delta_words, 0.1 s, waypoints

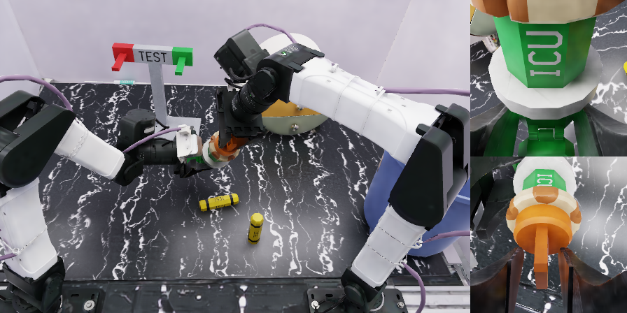R 18 497 524, -29 84 46, 95 17 28, 31. L -29 611 579, 95 19 23, 12 48 -87, 46. Camera 708, 4 72 69, 100 -6 0

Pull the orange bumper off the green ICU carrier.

R right 1 close 31 L right 0 ccw 1 close 11
